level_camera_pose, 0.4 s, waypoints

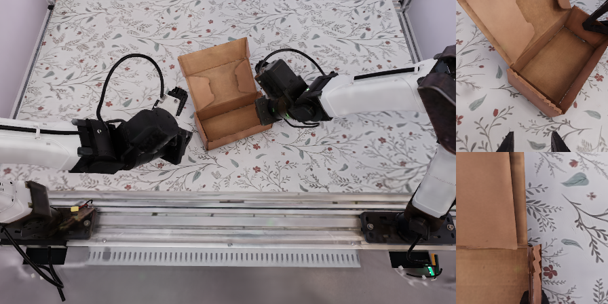R 110 707 484, -22 81 54, 93 0 38, 8. L -90 649 368, 44 66 61, 87 -13 -48, 30. Camera 750, 2 90 45, 100 -2 0
R527677371478581554593500538008 L478662342544566561587487452030

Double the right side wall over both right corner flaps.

R527677371478581554593500538007 L481657344576543549557492418030
